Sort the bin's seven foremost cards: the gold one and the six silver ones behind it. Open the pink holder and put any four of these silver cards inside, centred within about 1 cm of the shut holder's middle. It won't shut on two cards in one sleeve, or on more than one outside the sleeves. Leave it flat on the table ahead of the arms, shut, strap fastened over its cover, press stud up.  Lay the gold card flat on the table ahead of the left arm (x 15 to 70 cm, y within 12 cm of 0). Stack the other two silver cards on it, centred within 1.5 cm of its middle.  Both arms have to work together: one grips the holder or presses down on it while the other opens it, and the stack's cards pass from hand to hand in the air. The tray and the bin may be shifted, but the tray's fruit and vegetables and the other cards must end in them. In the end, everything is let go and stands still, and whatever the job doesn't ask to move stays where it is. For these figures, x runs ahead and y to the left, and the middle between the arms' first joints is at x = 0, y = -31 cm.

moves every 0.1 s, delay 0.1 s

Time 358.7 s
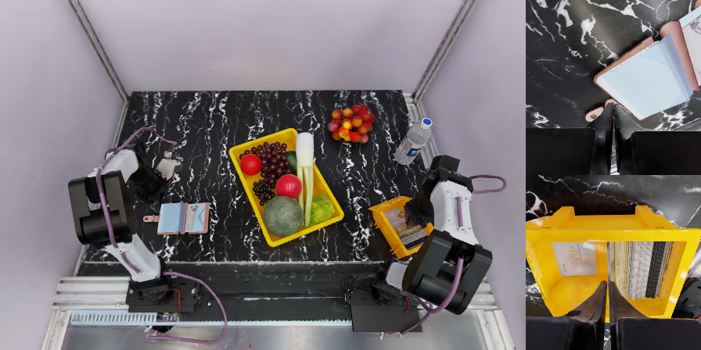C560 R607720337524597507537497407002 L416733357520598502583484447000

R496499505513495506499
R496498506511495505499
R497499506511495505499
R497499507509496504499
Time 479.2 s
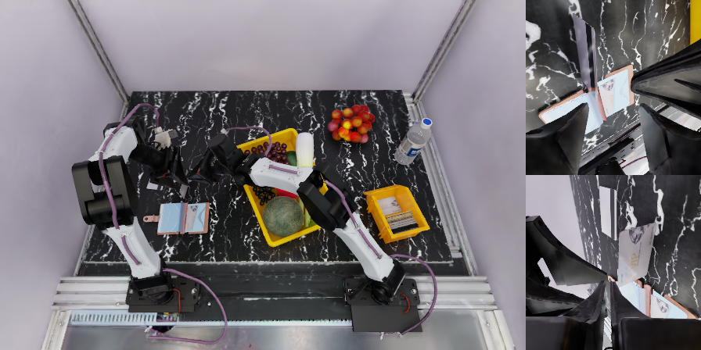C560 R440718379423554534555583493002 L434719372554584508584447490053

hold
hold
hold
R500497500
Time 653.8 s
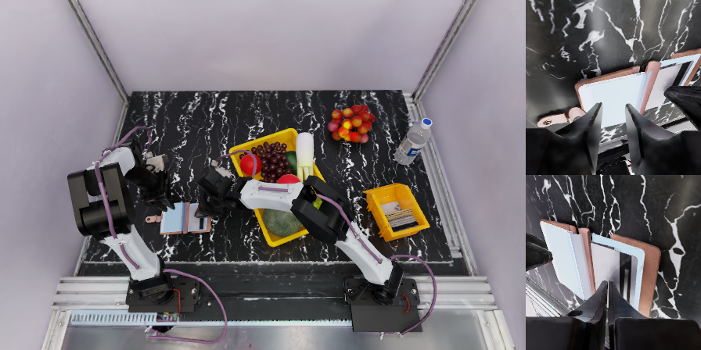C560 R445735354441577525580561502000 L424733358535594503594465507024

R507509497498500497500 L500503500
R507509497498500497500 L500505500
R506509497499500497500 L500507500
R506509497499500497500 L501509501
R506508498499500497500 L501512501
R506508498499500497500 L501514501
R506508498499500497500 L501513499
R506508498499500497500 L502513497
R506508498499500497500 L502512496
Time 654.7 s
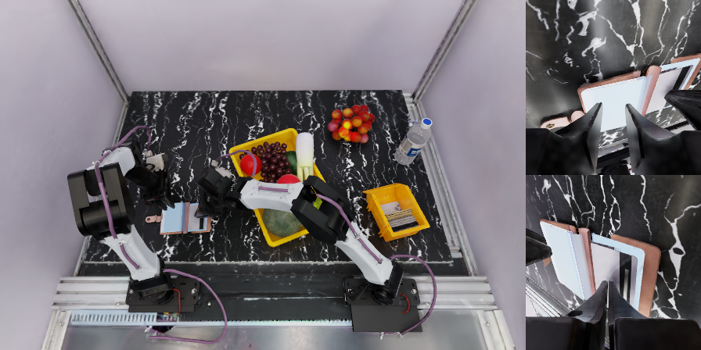C560 R445735354441577525580561502000 L424733360534594505594466506024

R506508498499500497500 L503512495
R505508498499500497500 L504512495
R506508498499500497500 L506512495
R506508498499500497500 L507511495
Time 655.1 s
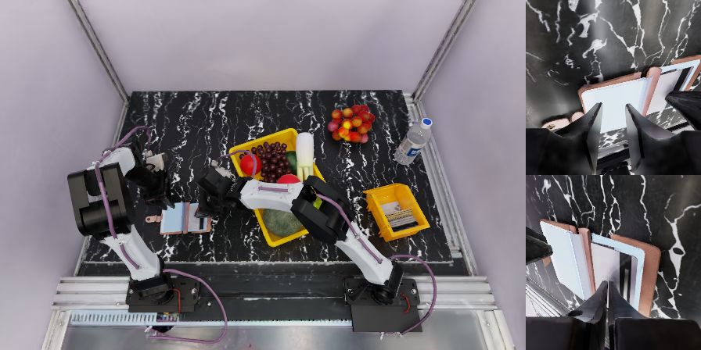C560 R445735354441577525580561502000 L424734360534594505594466506024

R506508498499500497500 L508510496
R506508498499500497500 L509509496
R506508498499500497500 L510509496
R506508498499500497500 L510508496
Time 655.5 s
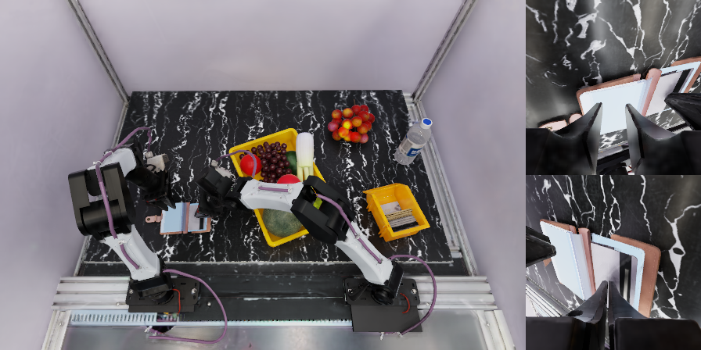C560 R445735354441577525580561502000 L425734359534594505594466507024

R506508498499500497500 L510508497
R506508498499500497500 L510508497
R506508498499500497500 L510507497
R506508498499500497500 L510507497
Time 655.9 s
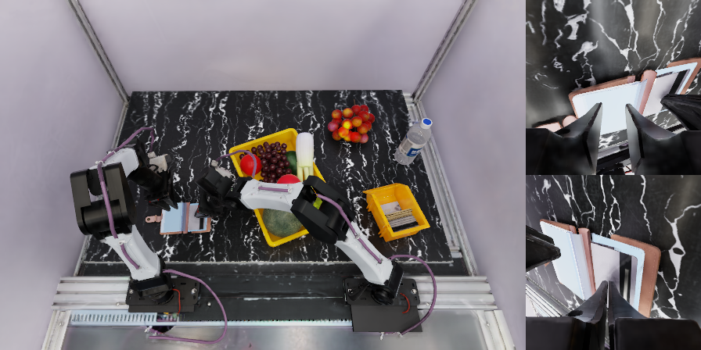C560 R445735354441577525580561502000 L426734359534594504594466507024

R506508498499500497500 L509507497
R506508498499500497500 L508506497
R506508498499500497500 L507506496
R506508498499500497500 L506506496
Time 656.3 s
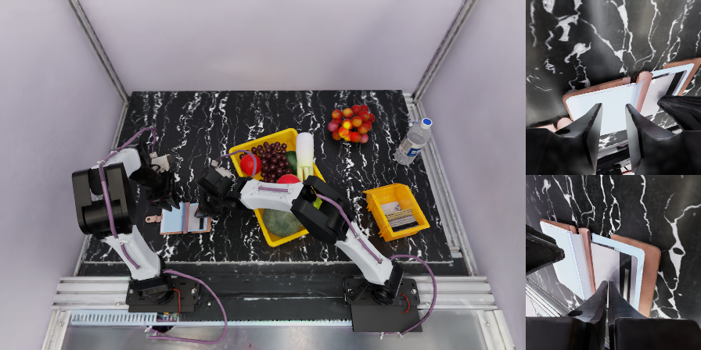C560 R445735354441577525580561502000 L428735359534594504594466508024

R506508498499500497500 L505506496
R506508498499500497500 L505506496
R505508498499500497500 L505506496
R506508498499500497500 L505506496
R506508498499500497500 L504506497
R506508498499500497500 L503506497
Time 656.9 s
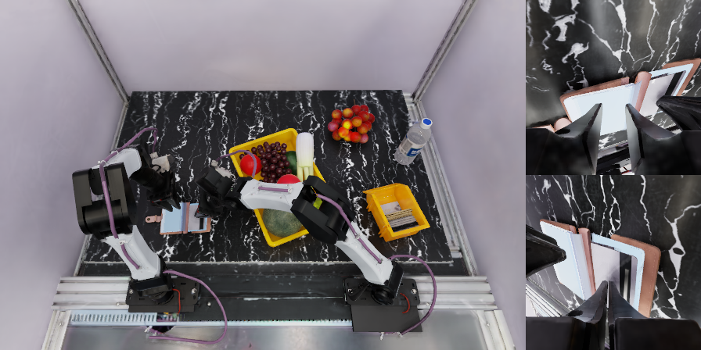C560 R445735354441577525580561502000 L428735359534594503594466508024

R506508498499500497500 L503506497
R506508498499500497500 L503505497
R506508498499500497500 L503505497
R505508498499500497500 L503506497
R505508498499500497500 L503506497
R506508498499500497500 L503505497
R506508498499500497500 L503506497
R506508498499500497500 L503506497
R506508498499500497500 L503506497
R506508498499500497500 L501501497
R505508498499500497500 L500496497
R506508498499500497500 L495495497
R506508498499500497500 L490494497
R506508498499500497500 L486494497
R506508498499500497500 L483494497
R506508498499500497500 L484494498
R506508498499500497500 L488495500
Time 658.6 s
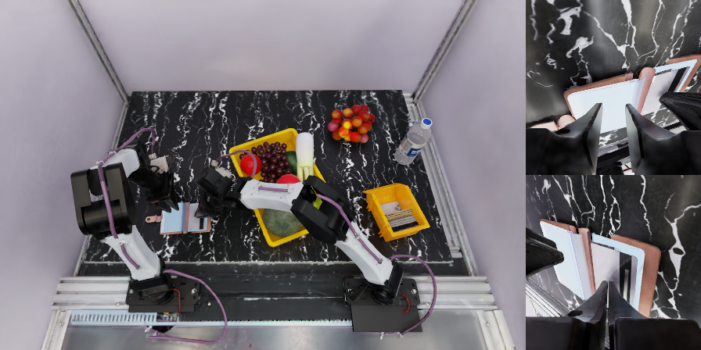C560 R445735354441577525580561502000 L427735358535594503593465508024

R506508498499500497500 L492498502
R506508498499500497500 L493500503
R506508498499500497500 L493503503
R506508498499500497500 L493506503
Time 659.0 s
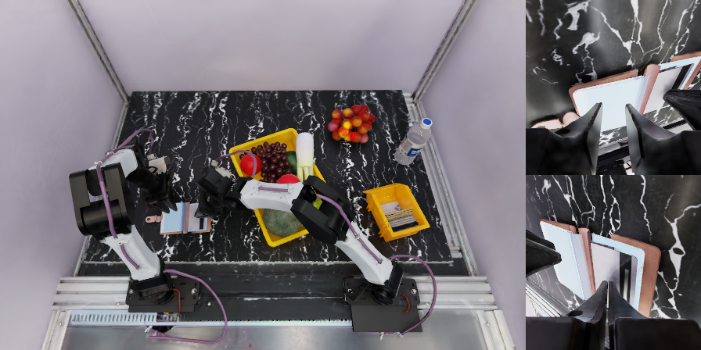C560 R445735354441577525580561502000 L426735357535594502593465508024

R506508498499500497500 L493509503
R506508498499500497500 L493510503
R506508498499500497500 L493510502
R506508498499500497500 L493510502
R506508498499500497500 L493510502
R506508498499500497500 L493510502
R506508498499500497500 L495510502
R506508498499500497500 L497510502
R506508498499500497500 L498510502
R506508498499500497500 L500510502
R506508498499500497500 L500510502
R506508498499500497500 L502510502
R506508498499500497500 L504510502
R506508498499500497500 L505510502
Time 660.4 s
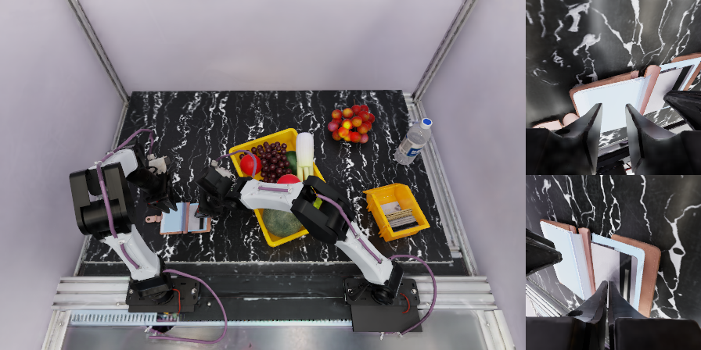C560 R445735354441577525580561502000 L426735358535594502593465508024

R506508498499500497500 L506510502
R506508498499500497500 L506510502
R506508498499500497500 L507510502
R506508498499500497500 L507510502
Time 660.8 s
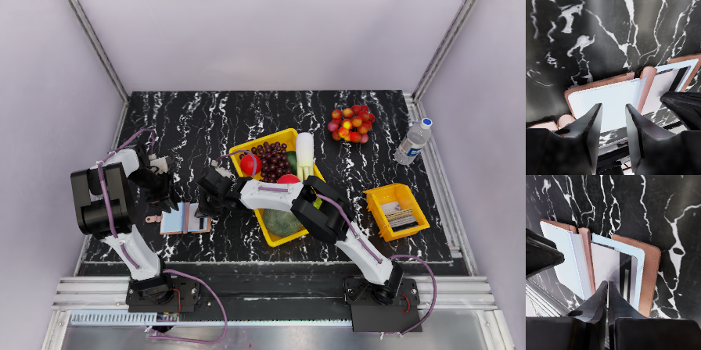C560 R445735354441577525580561502000 L427735358535594502593465509024

R505508498499500497500 L506510502
R505508498499500497500 L504510502
R506508498499500497500 L502510502
R506508498499500497500 L502510502
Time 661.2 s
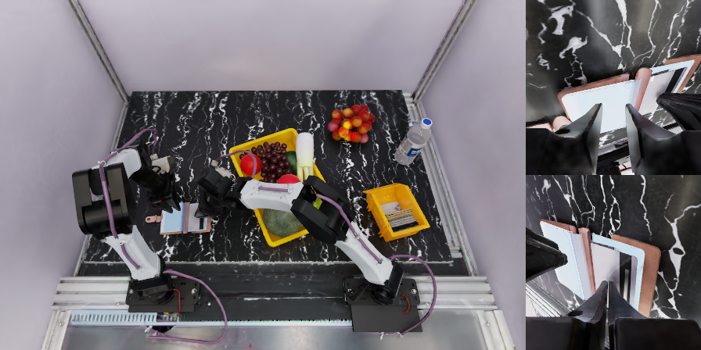C560 R445735354441577525580561502000 L428735358535594502593465509024

R506508498499500497500 L502510502
R506508498499500497500 L502510502
R506508498499500497500 L502510502
R506508498499500497500 L501510502
R505508498499500497500 L501510502
R506508498499500497500 L501510502
R506508498499500497500 L501510502
R506508498499500497500 L501510502
R506508498499500497500 L502510502
R506508498499500497500 L501504502
R506508498499500497500 L500498501
R505508498499500497500 L497494501
R506508498499500497500 L494490501
R506508498499500497500 L486491501
R506508498499500497500 L478491501
R506508498499500497500 L474492501
R506508498499500497500 L471492503
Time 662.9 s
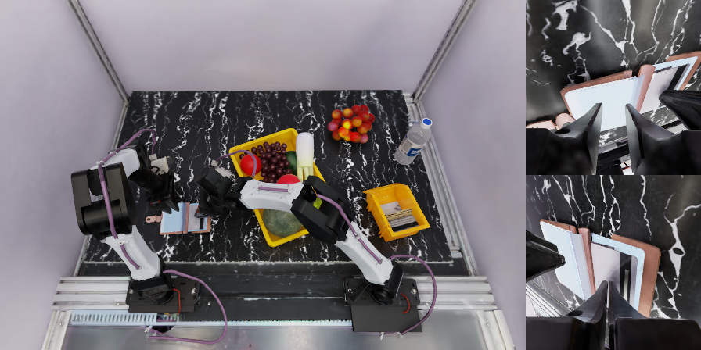C560 R445735354441577525580561502000 L427734357535594502593465508024

R506508498499500497500 L479494503
R506508498499500497500 L486495502
R506508498499500497500 L491499501
R506508498499500497500 L492501501
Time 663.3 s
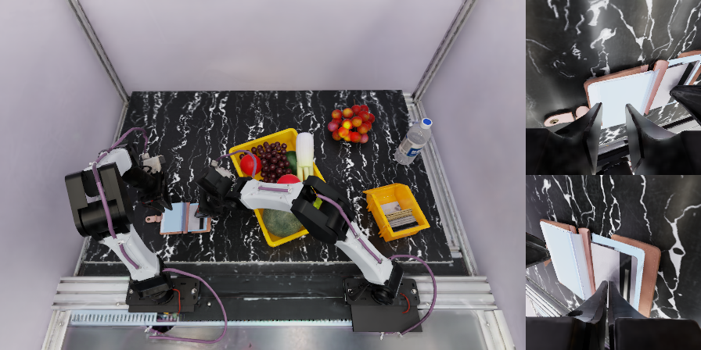C560 R445735354441577525580561502000 L422733358535594504593465508024

R506508498499500497500 L492503502
R506508498499500497500 L492504502
R506508498499500497500 L492506503
R506508498499500497500 L492507503
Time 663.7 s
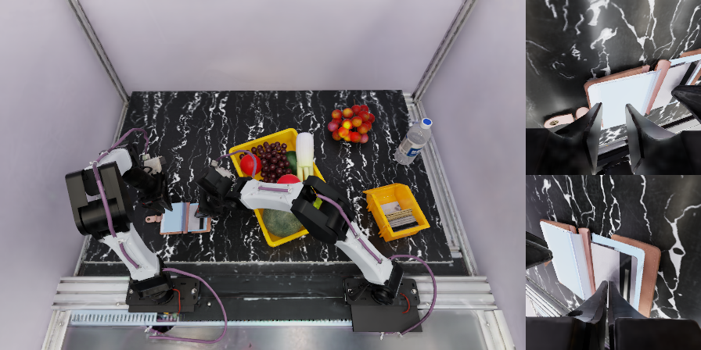C560 R445735354441577525580561502000 L422734357536593502593464508024

R506508498499500497500 L492506503
R506508498499500497500 L492504501
R506508498499500497500 L493503500
R506508498499500497500 L493502500
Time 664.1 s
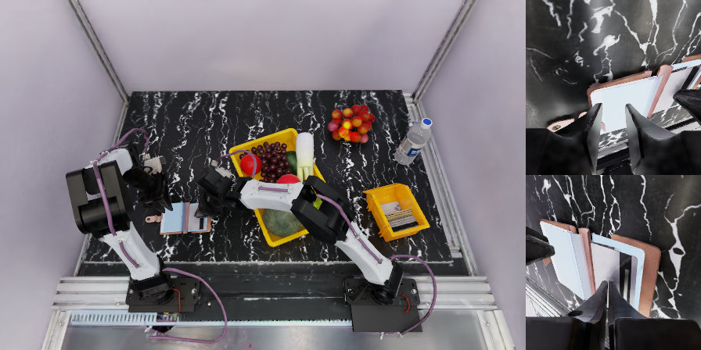C560 R445735354441577525580561502000 L422735358535593503593465507024

R506508498499500497500 L495502499
R506508498499500497500 L496502499
R506508498499500497500 L498502499
R506508498499500497500 L499502500
R506508498499500497500 L501502499
R506508498499500497500 L502502499
R505508498499500497500 L503502499
R506508498499500497500 L504501500
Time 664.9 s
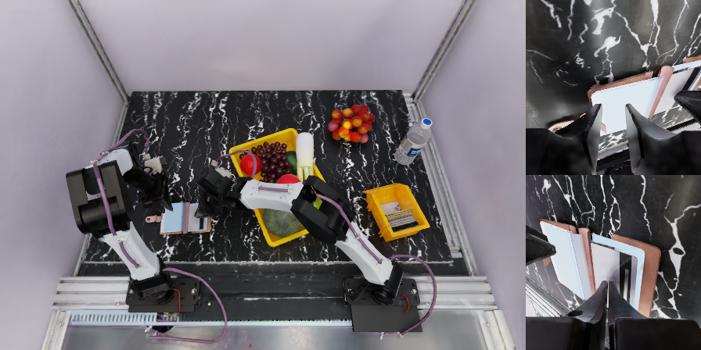C560 R445735354441577525580561502000 L422736358535594503593465507024

R506508498499500497500 L505500501
R506508498499500497500 L506500501
R506508498499500497500 L507500501
R506508498499500497500 L509500501
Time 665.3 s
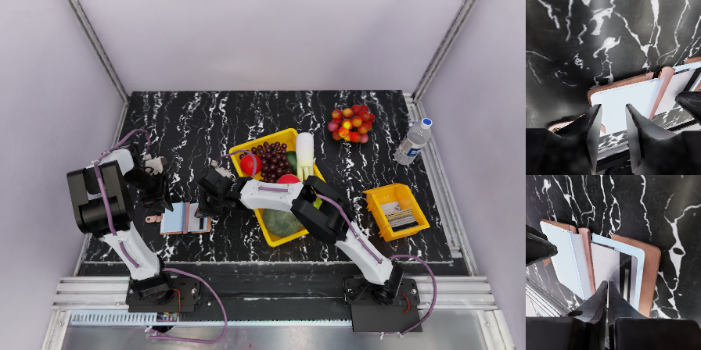C560 R445735354441577525580561502000 L422736358534594503594466507024

R506508498499500497500 L510500501
R506508498499500497500 L511499501
R506508498499500497500 L511498501
R506508498499500497500 L510498500
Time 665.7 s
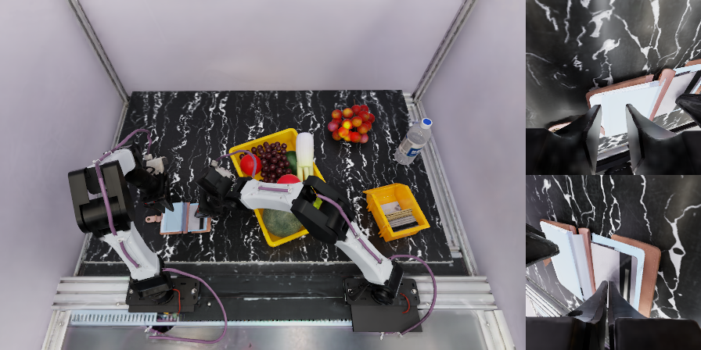C560 R445735354441577525580561502000 L423736358533594502594467507024

R506508498499500497500 L509498500
R506508498499500497500 L508498500
R506508498499500497500 L508498500
R506508498499500497500 L508498500
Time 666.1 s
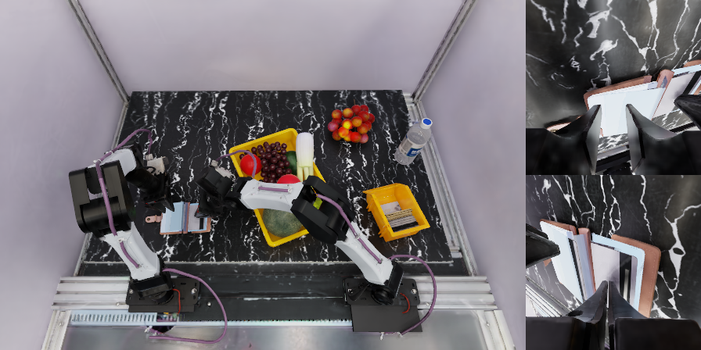C560 R445735354441577525580561502000 L423736358532595502594468507025

R506508498499500497500 L507498500
R506508498499500497500 L507498500501500497500
R506508498499500497500 L507498500501500497500
R506508498499500497500 L507498500500500497500
R506508498499500497500 L507498500500500497500
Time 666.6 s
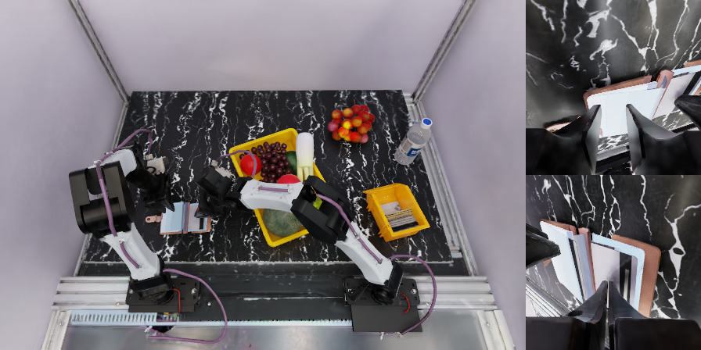C560 R445735354441577525580561502000 L423736358532595503595468507025

R506508498499500497500 L507498500500500497500
R506508498499500497500 L507498500500500497500
R506508498499500497500 L507498500500500497500
R506508498499500497500 L507498500500500497500
R506508498499500497500 L503498500500500497500
R506508498499500497500 L498497500500500497500
R506508498499500497500 L498493499500500497500
R506508498499500497500 L498490499500500497500
R506508498499500497500 L501487500500500497500
R506508498499500497500 L503485500500500497500
R506508498499500497500 L508485500500500497500
R506508498499500497500 L513485501500500497500
R506508498499500497500 L512485501500500497500
R506508498499500497500 L512486500500499496500
R506508498499500497500 L511487500500499495500
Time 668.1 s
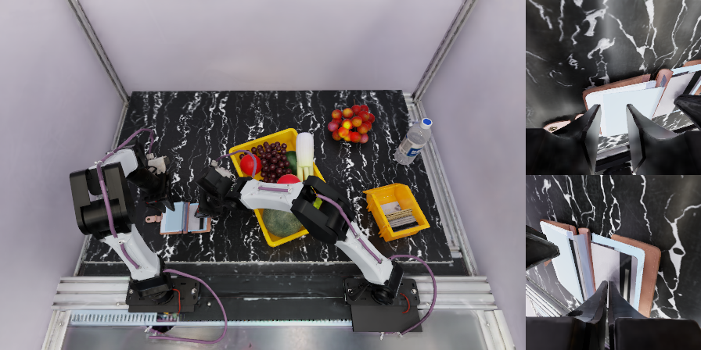C560 R445735354441577525580561502000 L423736358530595503595470506026

R506508498499500497500 L511487501500498494500
R506508498499500497500 L511487501500499494500
R506508498499500497500 L511488501500499494500
R506508498499500497500 L511488500500499494500
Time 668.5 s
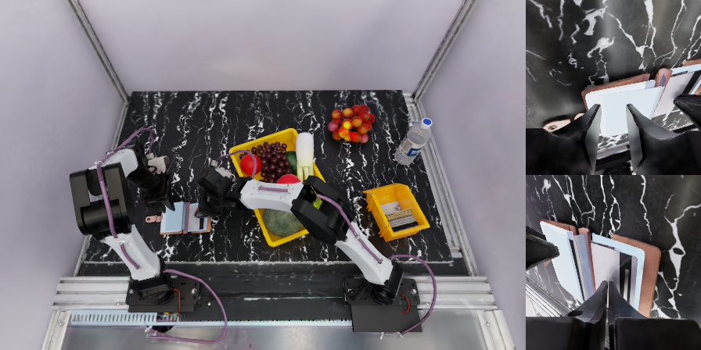C560 R445735354441577525580561502000 L423735358530595503595470506026

R506508498499500497500 L511490500500499494500
R506508498499500497500 L510492500500499494500
R506508498499500497500 L510493500499499494500
R506508498499500497500 L509494500499499495500
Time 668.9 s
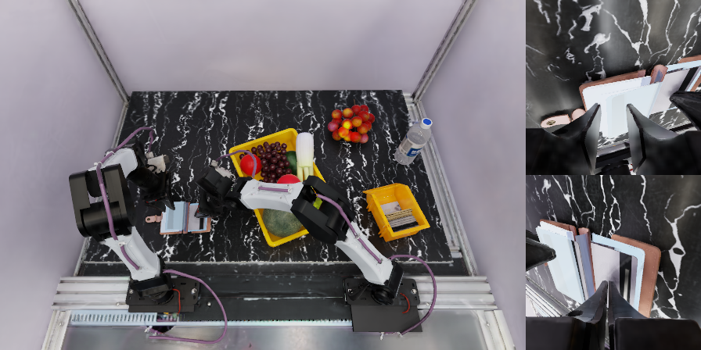C560 R445735354441577525580561502000 L424734358530595503595470507026

R506508498499500497500 L509496500500500495500
R506508498499500497500 L508497500500500495500
R506508498499500497500 L508498501500500495500
R506508498499500497500 L508498500500500495500
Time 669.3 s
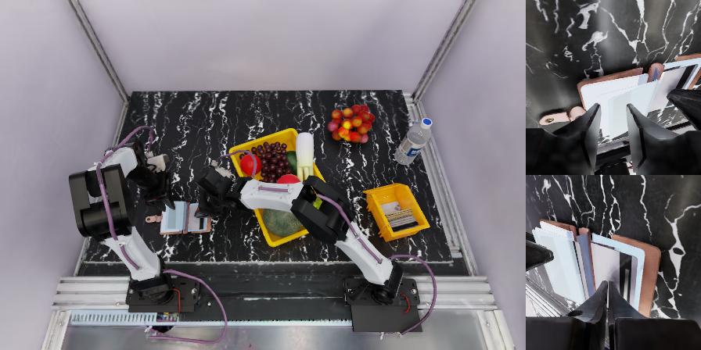C560 R445735354441577525580561502000 L424733358530595503595470507026

R506508498499500497500 L508498500500500495500
R506508498499500497500 L508498500500500495500
R506508498499500497500 L508498500500500495500
R506508498499500497500 L508498500500500495500
R506508498499500497500 L508498500500500495500
R506508498499500497500 L508498500500500495500
R506508498499500497500 L508498501500500495500
R506508498499500497500 L503501500500500496500
R506508498499500497500 L499504500500500496500
R506508498499500497500 L497505500500500496500
R506508498499500497500 L496507500500500496500
R506508498499500497500 L495508500500500496500
R506508498499500497500 L493509499500500497500
R506508498499500497500 L490510499
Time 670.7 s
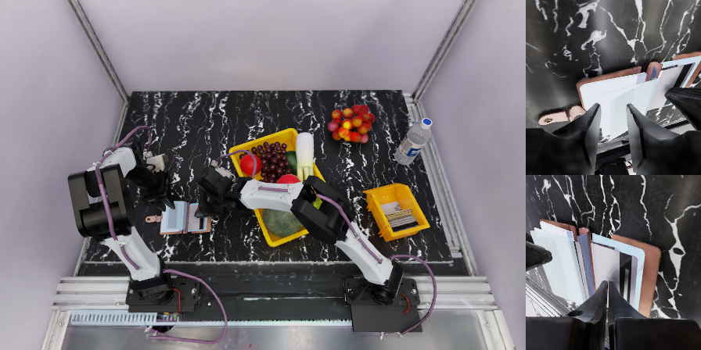C560 R445735354441577525580561502000 L424733358532595503594468508026

R506508498499500497500 L487510499
R506508498499500497500 L487510499
R506508498499500497500 L488511499
R506508498499500497500 L489506499
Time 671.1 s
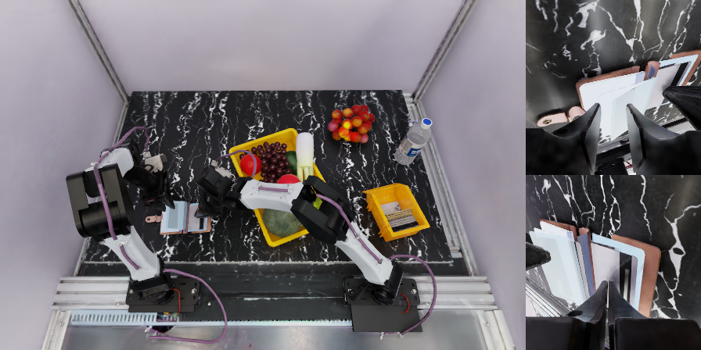C560 R445735354441577525580561502000 L424732358536593504593464508026

R506508498499500497500 L490501499
R506508498499500497500 L494500499
R506508498499500497500 L497500499
R506508498499500497500 L496503499499502503500
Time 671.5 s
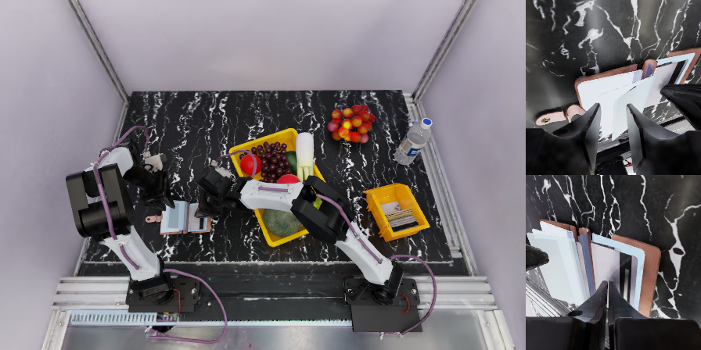C560 R445735354441577525580561502000 L424732358536593504593463509026

R506508498499500497500 L496503499499502503500
R506508498499500497500 L496503499500502503500
R506508498499500497500 L496503499500502503500
R506508498499500497500 L496503499500502503500
R506508498499500497500 L495503499500502503500
R506508498499500497500 L495504499500502503500
R506508498499500497500 L495503499500502503500
R506508498499500497500 L495503499500502503500
R506508498499500497500 L495503499499502503500
R506508498499500497500 L496503499499502503500
R506508498499500497500 L496503499500502503500
R506508498499500497500 L495503499500502503500
R506508498499500497500 L495504499
R506508498499500497500 L495504499
R506508498499500497500 L492503499500502503500
R506508498499500497500 L489502499500502503500
R506508498499500497500 L489497499500501497500
R506508498499500497500 L489493499500501491500
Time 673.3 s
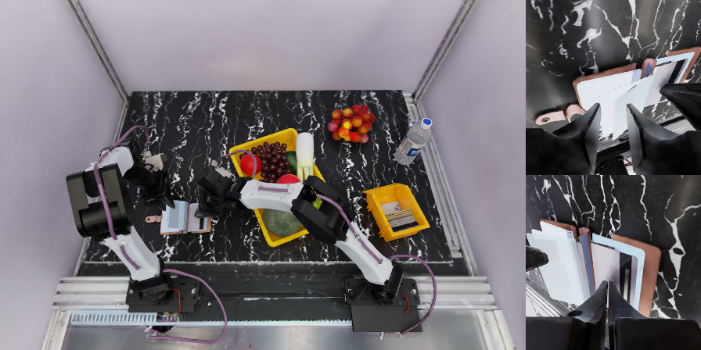C560 R445735354441577525580561502000 L425731358536593504593463507026

R506508498499500497500 L492491499500500487500
R506508498499500497500 L494494499500500485500
R506508498499500497500 L496500499500501488500
R506508498499500497500 L499503500501501489500
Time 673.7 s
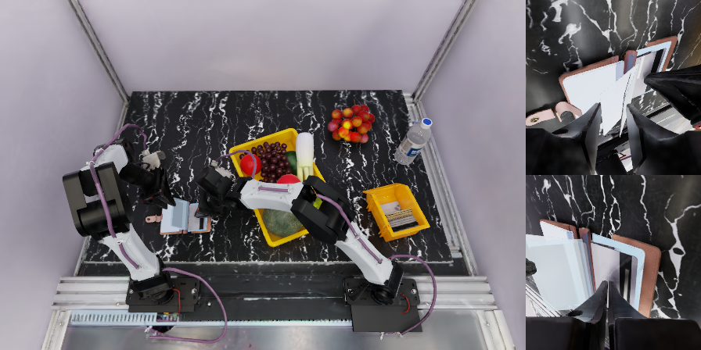C560 R445735354441577525580561502000 L426727358549587504587450507026

R506508498499500497500 L502503500501501490500
R506508498499500497500 L505503500500500488500
R506508498499500497500 L507502501500500488500
R506508498499500497500 L509501501500499486500
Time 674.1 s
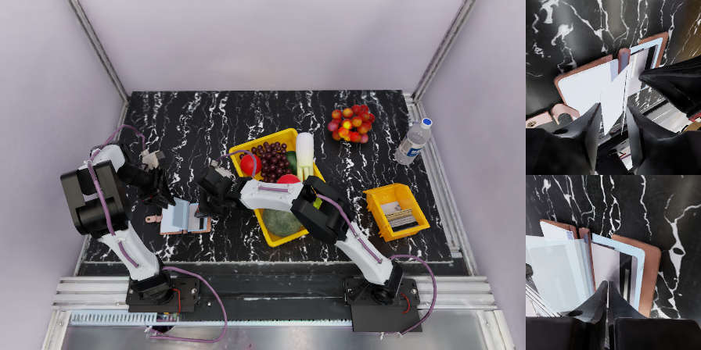C560 R445735354441577525580561502000 L427727358555583505583445505026

R506508498499500497500 L509502501500499488500
R506508498499500497500 L509502501499498489500
R506508498499500497500 L508503501499498490500
R506508498499500497500 L508503501499498490500
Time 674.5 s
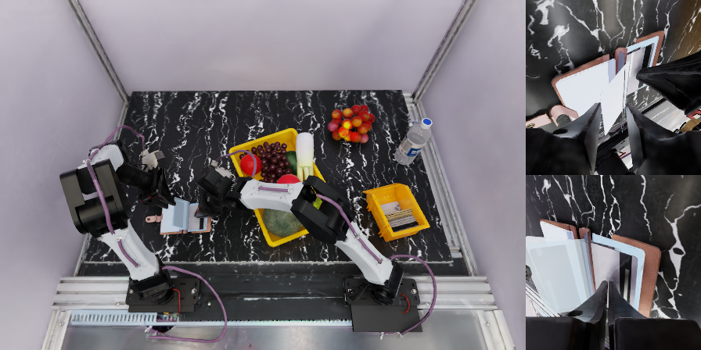C560 R445735354441577525580561502000 L427727358557582505582442504026

R506508498499500497500 L508503501499498490500
R506508498499500497500 L508503501499498491500
R506508498499500497500 L507503501499498491500
R506508498499500497500 L507504501499498491500
R506508498499500497500 L507504501499498491500
R506508498499500497500 L507504501499498491500
R506508498499500497500 L507504501499498491500
R506508498499500497500 L507504501499498491500
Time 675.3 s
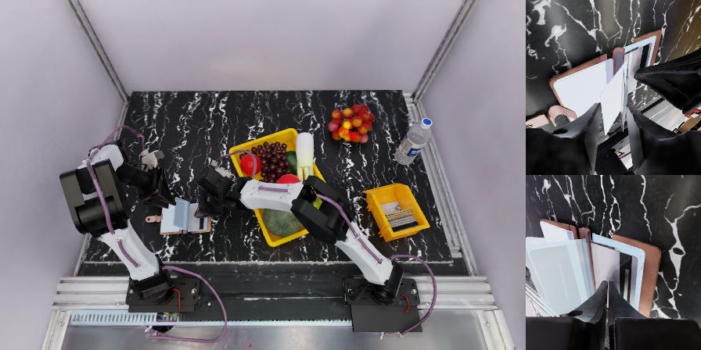C560 R445735354441577525580561502000 L428726358560580506580440504026

R506508498499500497500 L501507500499499496500
R506508498499500497500 L499508499
R506508498499500497500 L499508499
R506508498499500497500 L499507499
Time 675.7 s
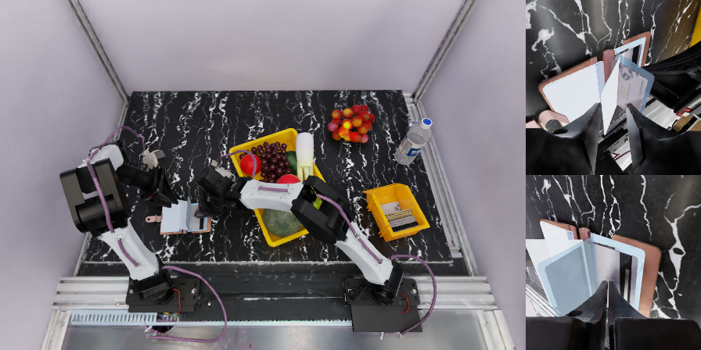C560 R445735354441577525580561502000 L429725359563578506577437505026

R506508498499500497500 L495507499499500496500
R506508498499500497500 L492507499499500495500
R506508498499500497500 L491509499499500495500
R506508498499500497500 L492511499499500496500
R506508498499500497500 L496509499
R506508498499500497500 L500508499
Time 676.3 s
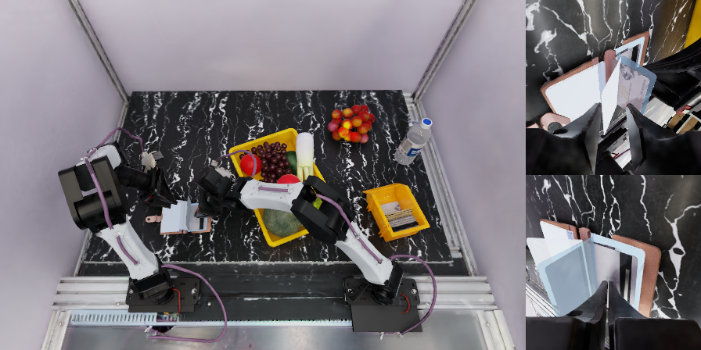C560 R445735354441577525580561502000 L429726359567574506574433506026

R506508498499500497500 L504506499
R506508498499500497500 L507505500
R506508498499500497500 L507505500
R506508498499500497500 L507505500
R506508498499500497500 L507505500
R506508498499500497500 L507505500
R506508498499500497500 L506505500
R506508498499500497500 L506505500
R506508498499500497500 L506505500
R506508498499500497500 L506505500
R506508498499500497500 L506505500
R506508498499500497500 L506505500
R506508498499500497500 L506505500
R505508498499500497500 L506505500
R505508498 L506505500
R506508498499500497500 L503504499
R506508498499500497500 L500502499
R506508498499500497500 L497501499500501500504
R506508498499500497500 L495499499
R505508498 L492498498500501500506
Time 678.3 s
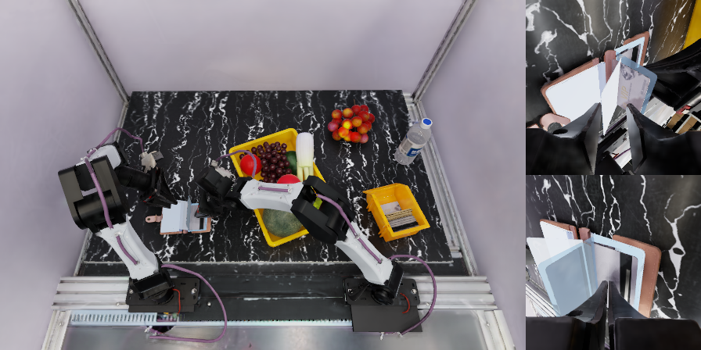C560 R445735354441577525580560502000 L429726359567574506574433506028

R505508498 L488498498
R506508498499500497500 L488500498
R506508498499500497500 L486502498500501503500
R506508498499500497500 L485509498500501505500
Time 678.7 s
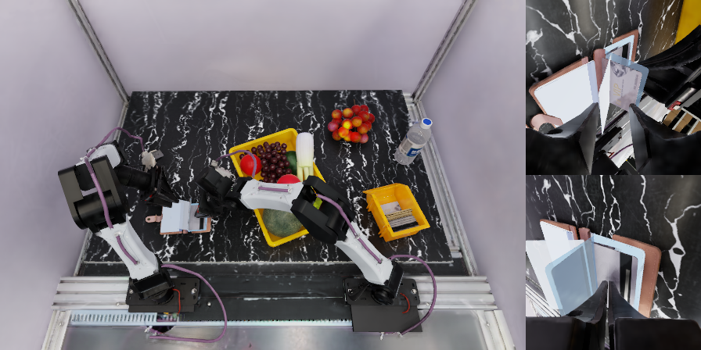C560 R445735354441577525580560502000 L430724359570571506571429506032

R506508498499500497500 L485514499500501506500
R506508498499500497500 L485518499500501506500
R506508498499500497500 L485522499500501506500
R506508498499500497500 L485522499500501506500
R506508498499500497500 L485521499500501506500
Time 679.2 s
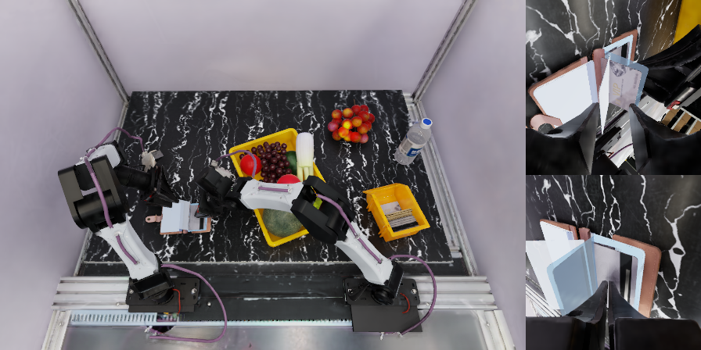C560 R445735354441577525580561502000 L430724359571570506570429507032

R505508498499500497500 L489519499500501506500
R506508498499500497500 L493518499500502506500
R506508498499500497500 L496517499500502506500
R506508498499500497500 L499516500500502506500
R506508498499500497500 L501515500500502506500
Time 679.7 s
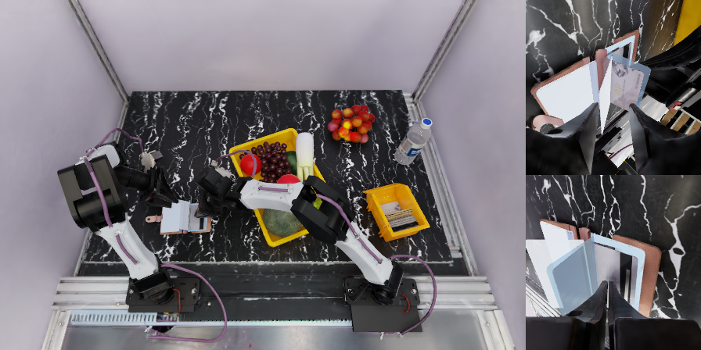C560 R445735354441577525580560502000 L430725359571570506570429507032

R506508498499500497500 L505515500501502506500
R506508498499500497500 L504514499501502506500
R506508498499500497500 L504514499501502505500
R506508498499500497500 L503515499500503504500
